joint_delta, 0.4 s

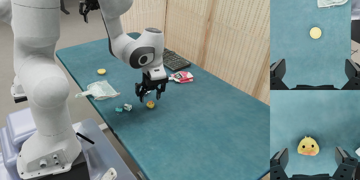R joints 9 12 3 -149 1 161 66, 428 -158 52, 1 2 -100, -99 17 0, 68. L joints 1 -41 1 -154 -1 113 46, 329 256 312, 1 -2 -100, -100 -2 -1, 85. Camera -1 -862 677, 37 73 -57, 89 -45 0

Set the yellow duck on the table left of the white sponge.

R517543480523468516531499
